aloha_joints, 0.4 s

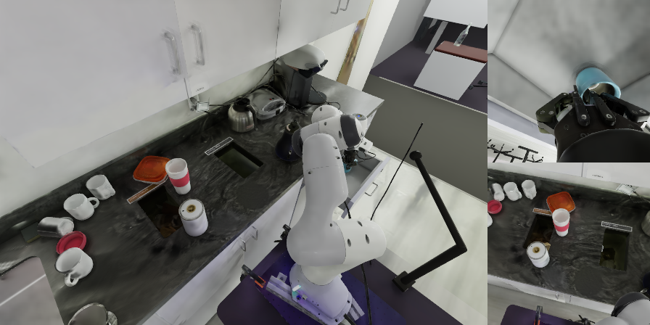R joints -38 61 -39 -90 37 140 42, 200 -673 -104, -13 -11 -99, 73 -68 -2, 20. Camera -20 357 862, 49 -47 -73, -69 -72 0
[-0.670, 1.059, -0.678, -1.565, 0.653, 2.450, 0.728, 0.23]

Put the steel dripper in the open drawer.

[-0.589, 0.934, -0.748, -1.646, 0.615, 2.387, 0.775, 0.43]
